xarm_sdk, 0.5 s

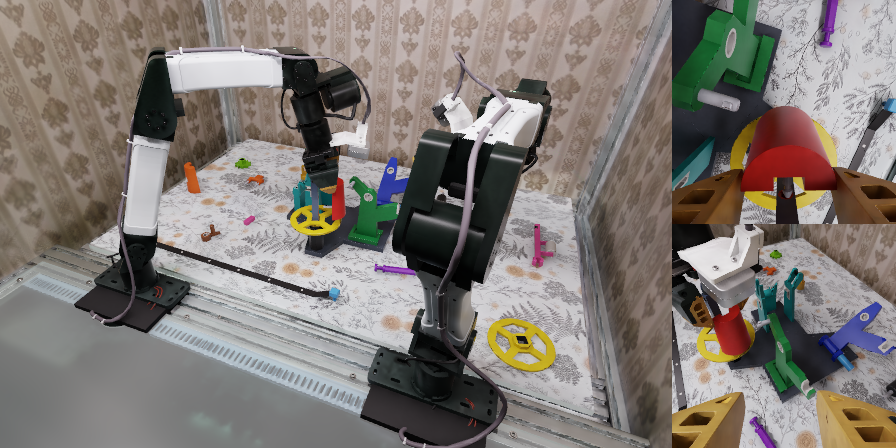R 270 -205 276, 42 79 -45, 89 -46 1, 39. L 268 -15 187, 6 -26 -96, -94 -35 3, 47. Camera -405 -304 598, 76 31 -58, 38 -92 0
right.set_servo_cartesian([270.2, -205.0, 275.9, 179.0, -63.5, 63.2])
right.set_gripper_position(356)
left.set_servo_cartesian([268.4, -14.8, 187.4, 178.1, -15.1, -69.3])
left.set_gripper_position(430)

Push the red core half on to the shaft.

right.set_servo_cartesian([270.2, -205.0, 275.7, 179.1, -63.5, 63.1])
right.set_gripper_position(363)
left.set_servo_cartesian([267.9, -13.9, 181.6, 179.2, -16.1, -69.6])
left.set_gripper_position(18)
